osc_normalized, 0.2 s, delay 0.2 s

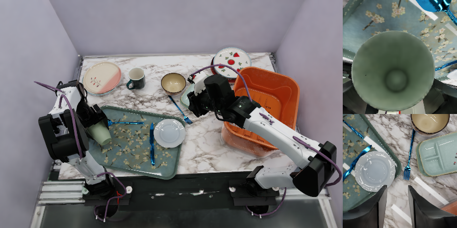R 280 -53 234, 60 54 -59, 67 -75 0, 32. L 238 353 87, -11 -12 -99, 63 -78 3, 71. Camera -167 35 948, 49 0 -87, -1 -100 -1

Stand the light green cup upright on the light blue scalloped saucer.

[0.000, 0.000, 0.000, 0.000, 0.000, 0.000, 0.26, 0.008, -0.223, 0.025, 0.024, -0.243, -0.300, 0.33]
